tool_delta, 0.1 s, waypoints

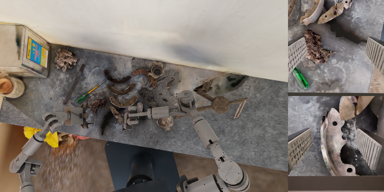R -140 1436 -16, -25 97 2, 6 0 100, 61. L -327 1309 12, 42 91 2, 5 0 -100, 78. Camera 1488, -1 99 10, 100 1 0

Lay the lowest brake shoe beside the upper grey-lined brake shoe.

R503500493500500500505 L500500500499501500502
